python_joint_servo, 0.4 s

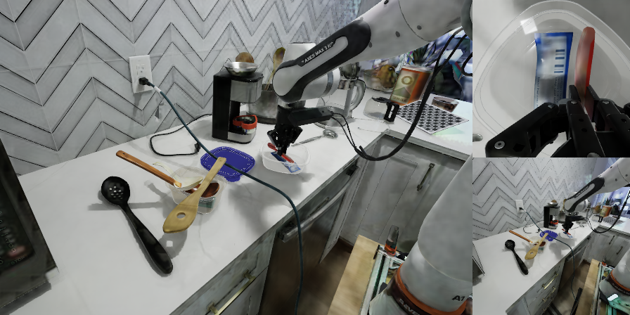R joints -16 -2 -9 -132 0 131 -1, 457 -219 57, -2 0 -100, 43 90 -1, 13. Camera 162 513 496, 47 -71 -52, -81 -58 7
arm.servo_j([-0.285, -0.037, -0.163, -2.302, 0.005, 2.279, -0.020])
arm.gripper.move(0.013)

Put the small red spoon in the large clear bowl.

arm.servo_j([-0.285, 0.007, -0.164, -2.306, 0.027, 2.333, -0.045])
arm.gripper.move(0.000)
